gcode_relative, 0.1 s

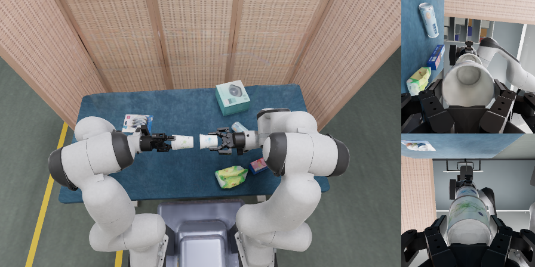R 399 -60 213, -1 100 0, -100 -1 0, 64. L 402 114 211, 0 -100 1, 8 1 100, 71. Camera -87 -11 1218, 47 0 -88, -3 -100 -2

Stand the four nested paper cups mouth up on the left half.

T1 G91 G1 X0.0 Y0.0 Z0.0 A0.0 B0.0 C0.0 S64.0
T2 G91 G1 X0.0 Y0.0 Z0.0 A0.0 B0.0 C0.0 S71.3
